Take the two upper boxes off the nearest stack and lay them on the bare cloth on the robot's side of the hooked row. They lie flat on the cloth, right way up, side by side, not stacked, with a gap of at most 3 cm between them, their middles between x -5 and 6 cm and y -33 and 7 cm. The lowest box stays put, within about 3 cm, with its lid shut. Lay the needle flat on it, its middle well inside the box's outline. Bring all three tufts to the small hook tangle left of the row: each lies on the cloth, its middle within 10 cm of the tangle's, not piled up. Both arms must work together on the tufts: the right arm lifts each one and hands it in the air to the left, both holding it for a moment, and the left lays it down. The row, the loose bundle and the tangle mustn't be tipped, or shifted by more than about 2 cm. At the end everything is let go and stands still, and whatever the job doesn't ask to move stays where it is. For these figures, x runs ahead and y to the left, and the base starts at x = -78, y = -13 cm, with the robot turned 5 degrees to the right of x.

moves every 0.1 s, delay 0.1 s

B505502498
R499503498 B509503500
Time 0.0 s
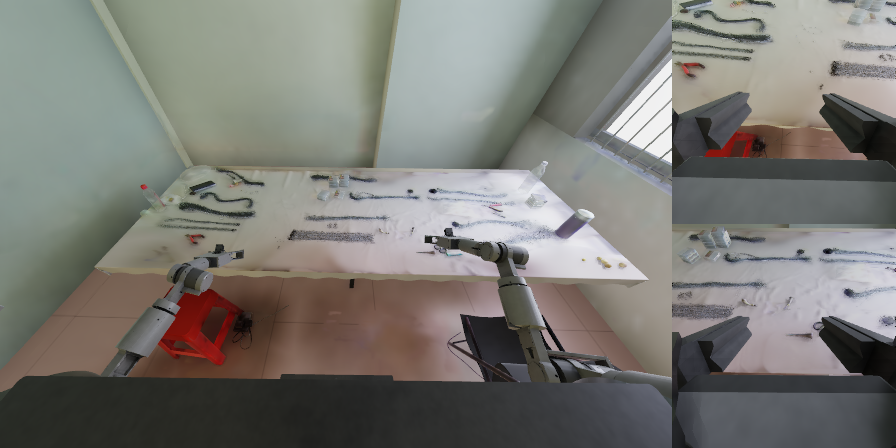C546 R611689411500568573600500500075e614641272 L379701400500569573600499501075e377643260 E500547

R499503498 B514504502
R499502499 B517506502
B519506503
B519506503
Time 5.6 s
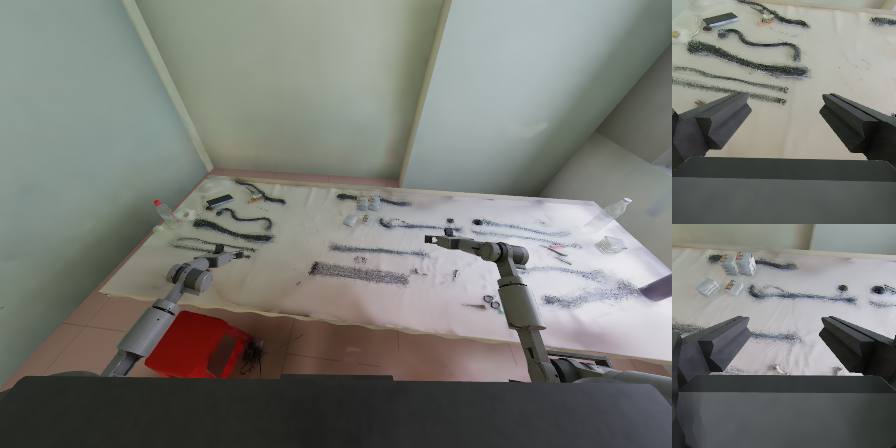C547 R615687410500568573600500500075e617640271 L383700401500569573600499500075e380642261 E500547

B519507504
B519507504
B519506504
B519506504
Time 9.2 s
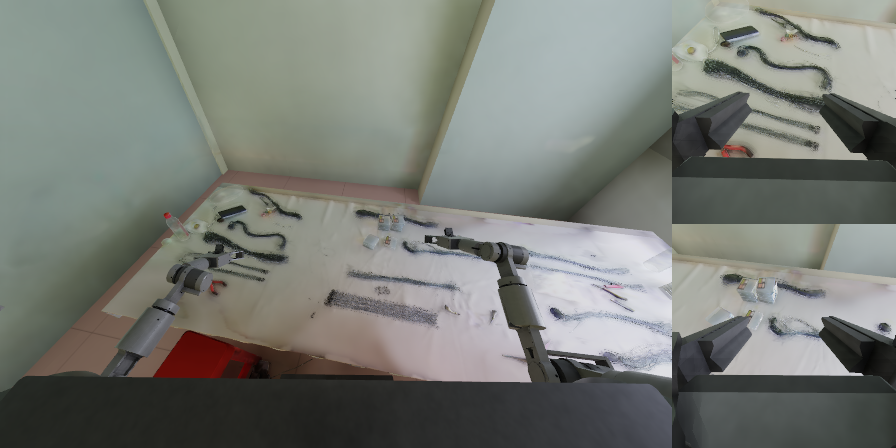C546 R609688406500568573600500500075e611640268 L377700397500569573600499500075e374642256 E500547

B519506504
B519507504
B519507504
B519507504
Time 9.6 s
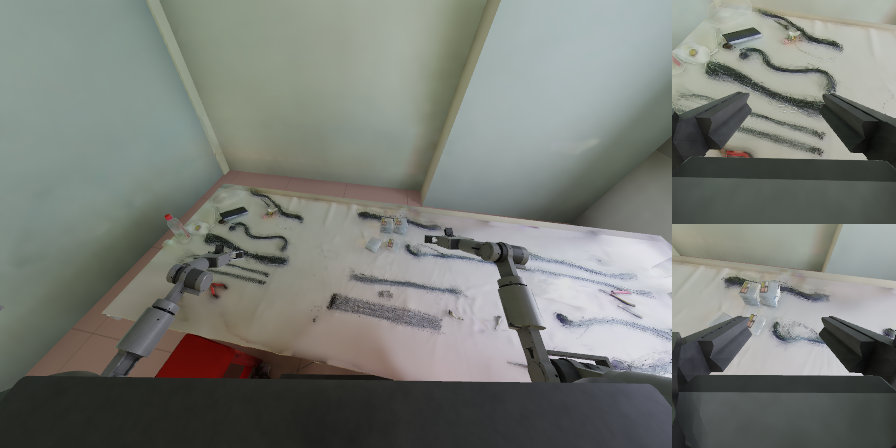C546 R613687410500568573600500500075e616640271 L381700400500569573600499501075e379642259 E500547

B519506504
B518506504
B518506504
B518506504
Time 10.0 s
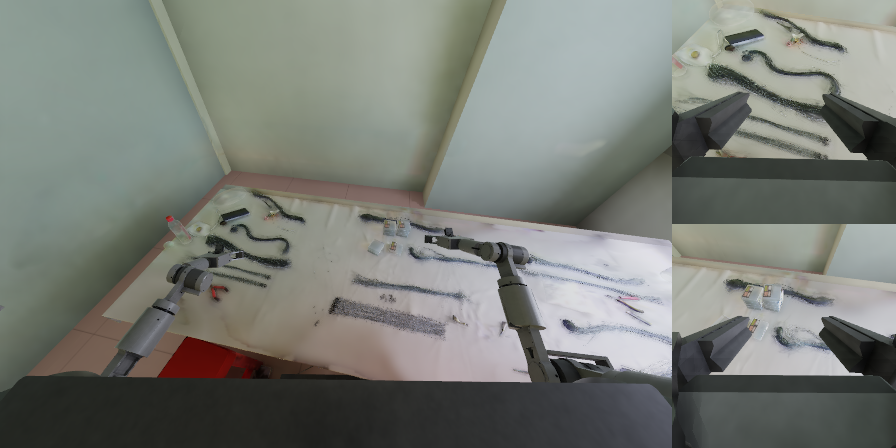C546 R613688406500568573600500500075e616641267 L381701396500569573600499500075e378643256 E500547

B519506504
B519506503
B519506504
B519506504
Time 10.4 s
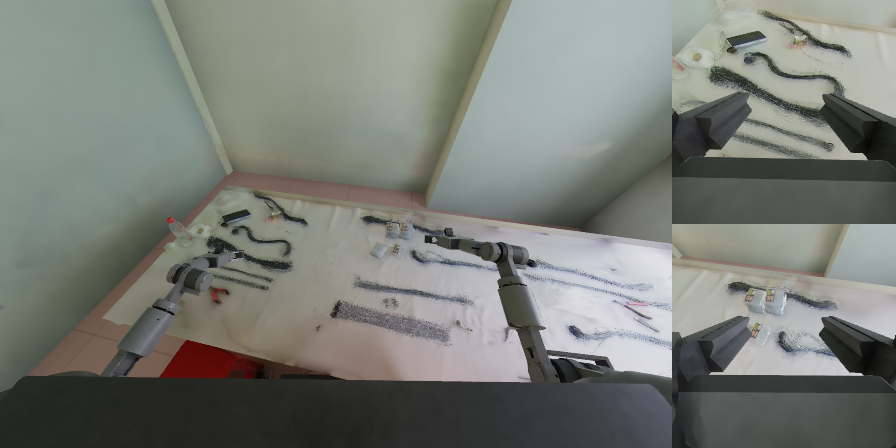C546 R614689412500568573600500501075e617641274 L382701401500569573600499501075e380643261 E500547

B519506504
B519506504
B519506504
B519506504
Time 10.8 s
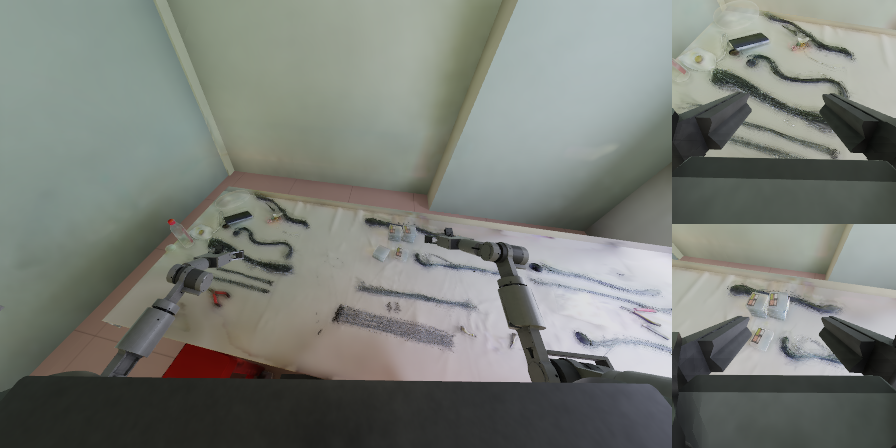C546 R612688411500568573600500500075e615640272 L380700401500569573600499500075e378642260 E500547

B519506504
B518506503
B518507503
B518507504
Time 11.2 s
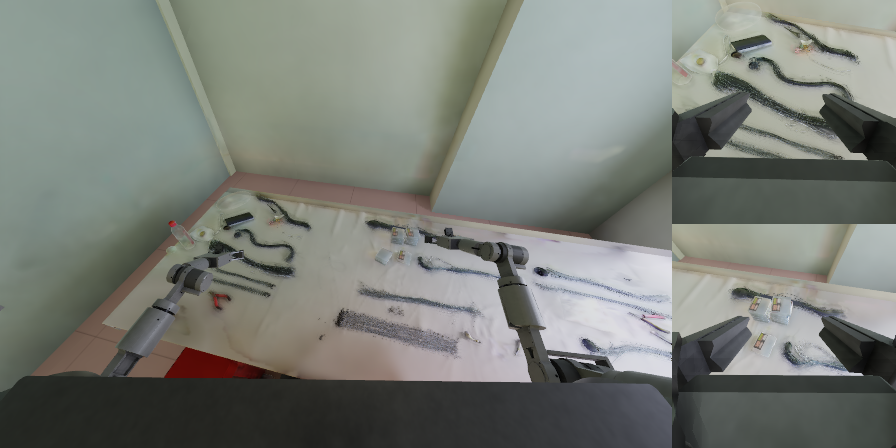C546 R612689410499568573600500502075e617641272 L380701397499569573600499502075e379643256 E500547

B519507504
B519506504
B519506504
B519506504
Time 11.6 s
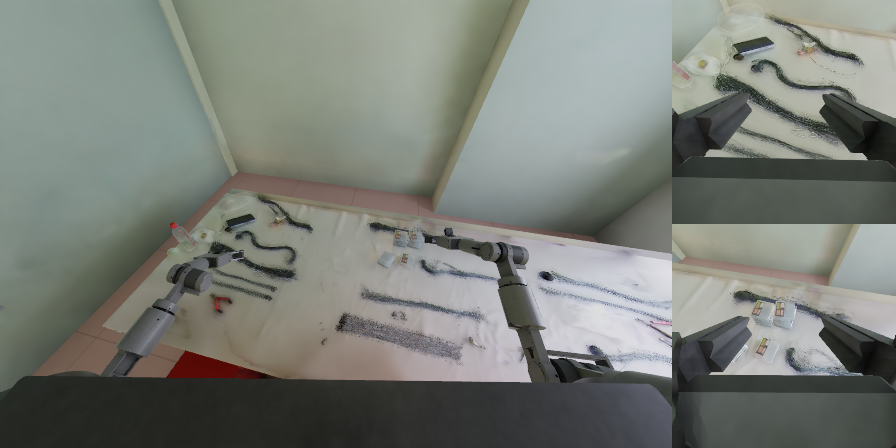C546 R611689411500568573600500501075e614641272 L379701399500569573600499501075e377643259 E500547

B519506504
B514505503
B509503502
B505502501
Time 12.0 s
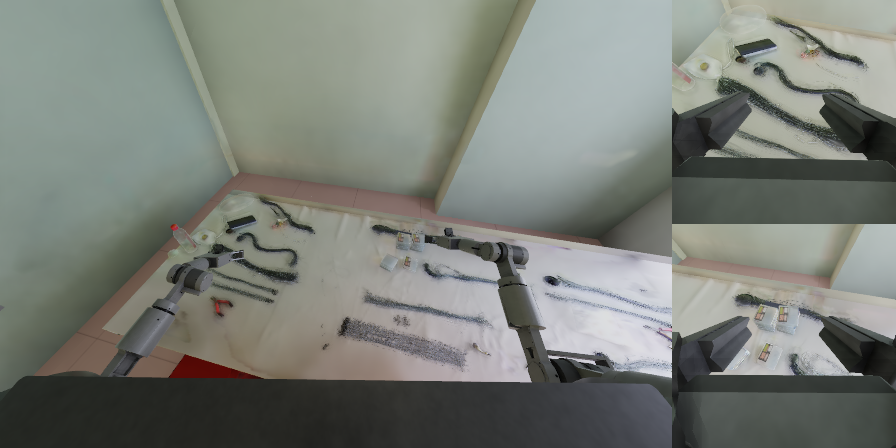C546 R613688410499568573600500501075e617640271 L380700398500569573600499501075e379642258 E500547

hold
hold
R500507500e500507500 L500507500e500507500
R500514500e500514500 L500514500e500514500
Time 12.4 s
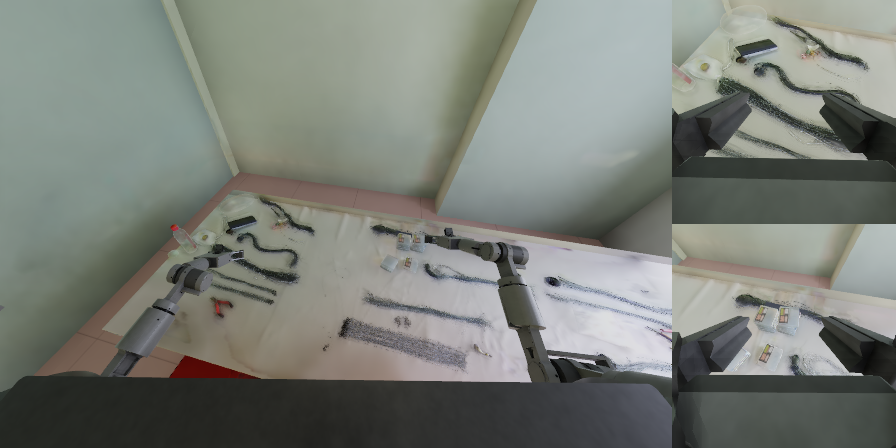C546 R613688409499568573600500501075e617640271 L381700398500569573600499501075e379642258 E500547

R500517500e500517500 L500517500e500517500
R501517500e500517500 L500517500e500517500
R500518500e500518500 L500517500e500518500
R500518500e500518500 L500518500e500518500
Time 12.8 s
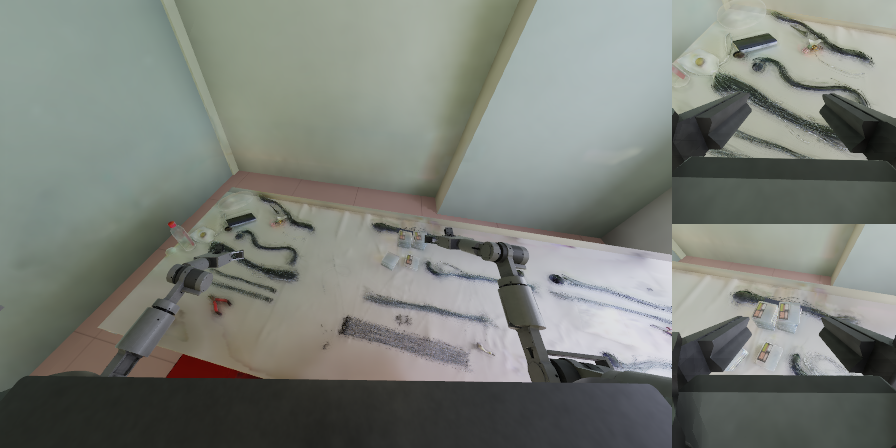C546 R612688412499568573600500502075e617640274 L380700399499569573600499502075e380642259 E500547

R500518500e500518500 L500518500e500518500
R500517500e500518500 L500518500e500518500
R500517500e500518500 L500518500e500518500
R500518500e500517500 L500518500e500517500
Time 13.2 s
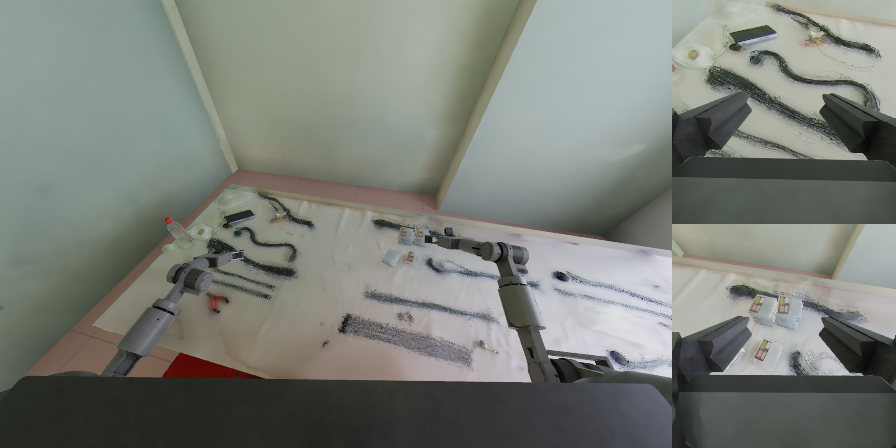C546 R611688411501568573600500499075e613641272 L379701403501569573600499500075e375642263 E500547

R500518500e500517500 L500517500e500517500
R500518500e500518500 L500517500e500518500
R500518500e500518500 L500518500e500518500
R500517500e500517500 L500518500e500518500
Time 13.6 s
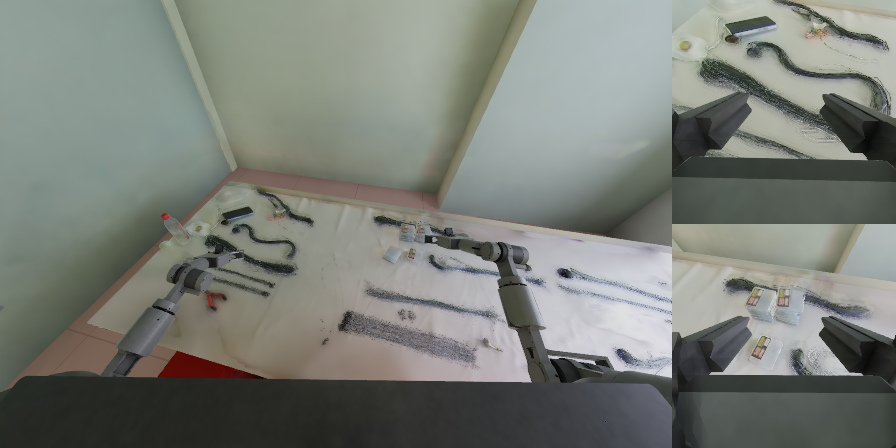C546 R611683407500568573600500500075e614636268 L379696397500569572600499500075e376637257 E500547

R500517500e500517500 L499518500e500517500
R500512500e500512500 L500512500e500512500
R500506500e500506500 L500505500e500506500
R500503500e500504500 L500503500e500504500
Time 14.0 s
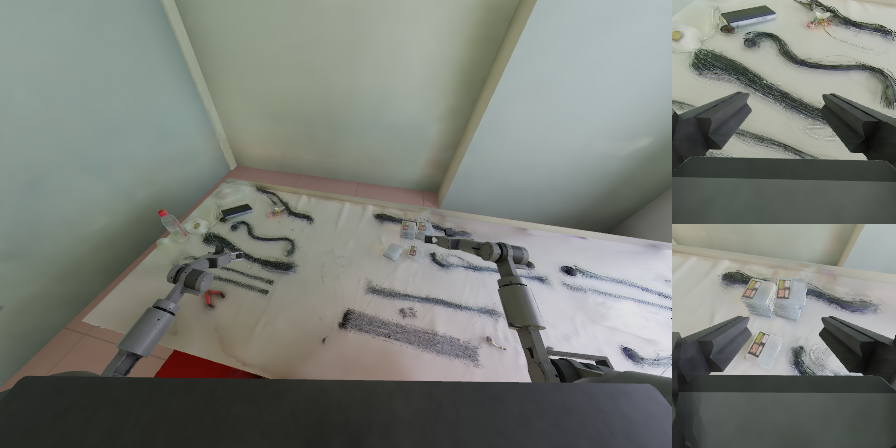C546 R613688409500569573600500500075e616640271 L380701398500569572600500501075e378642259 E500547

R500502500e501505501 L500503500e500505500
R500503500e500506501 L500503500e499506500
R500503501e500504500 L500504500e499504500
R500503500e500503501 L500502500e500504500
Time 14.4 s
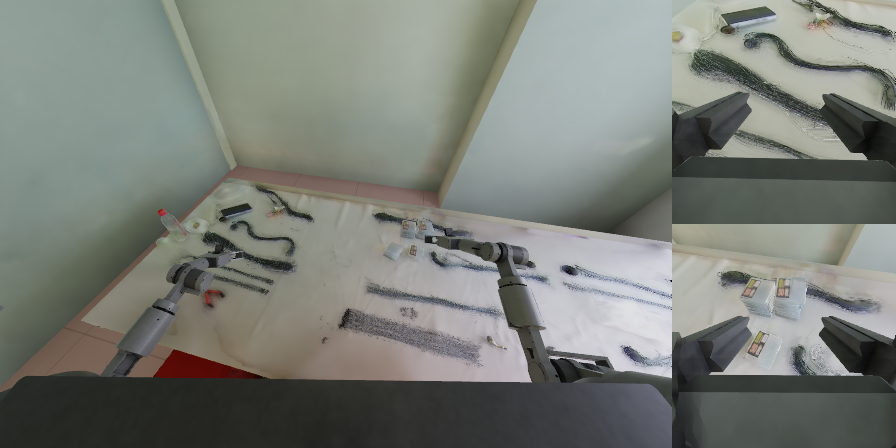C546 R612684409500568573600500500075e614636271 L379697400500569572600500500075e377638260 E500547

R500503500e500504500 L500502500e500505500
R500503500e500505501 L500503500e499505500
R500504500e500504500 L500504500e500504500
R500503500e500504500 L500503500e500504500
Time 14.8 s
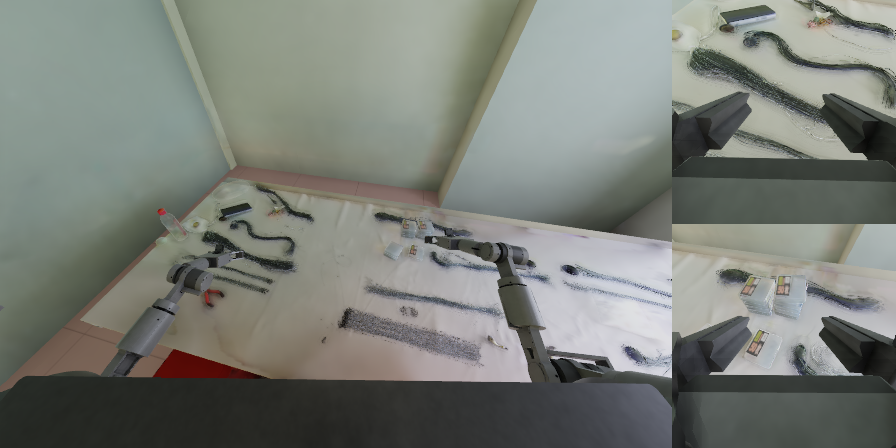C546 R612684409500569573600500500075e614636271 L379697400500569572600500500075e377638260 E500547

R500502500e500505501 L500503500e500505500
R500503500e500505501 L500503500e500506500
R500503501e500504500 L500503500e500504500
R500503500e500503500 L500503500e500503500
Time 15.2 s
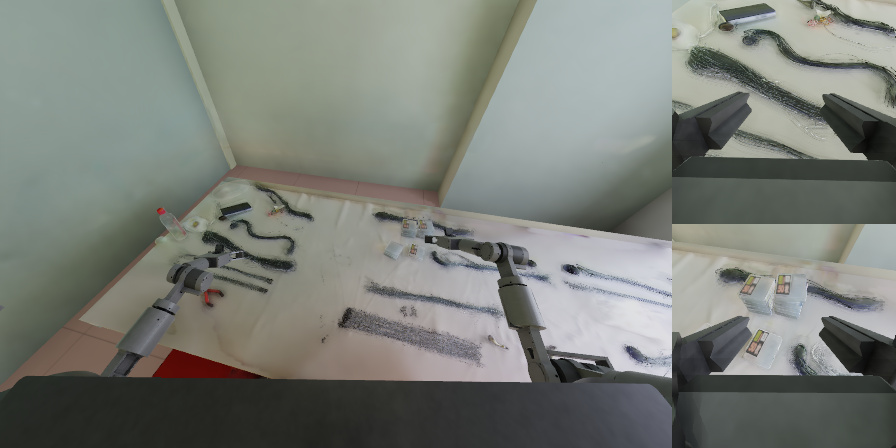C547 R613690408500568573600500500075e616642269 L380703398500569573600500501075e378644257 E500547

Re500503500 L500502500e499503500
Re500503501 Le499503500
Re500503501 Le500503500
Re500503501 Le500503500
Re500503501 Le500503500
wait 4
R494501499497503501500
R488502498494505502500
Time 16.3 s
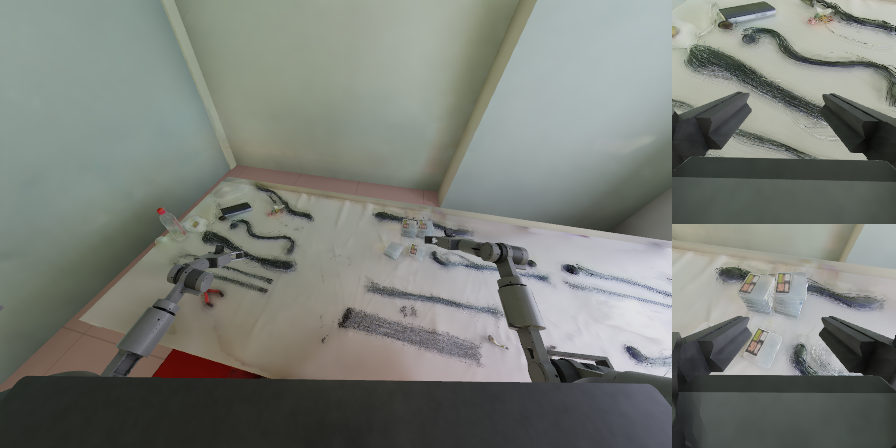C547 R613691407501570572600500499075e614642271 L380703397500569572600500501075e378644257 E500547

R478504496490509503500
R470505494487513504500
R464505494486513505500
R463505494484514505500
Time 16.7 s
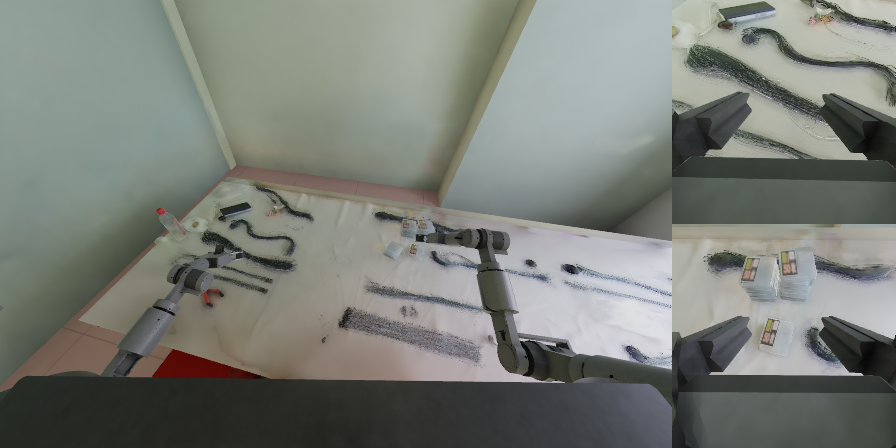C546 R603693405507580559598504483075e600639280 L380703397500569572600500501075e378644257 E500547

R462504494484515505500
R462503495485514505500
R463505494484514505500
R463506494484514505500
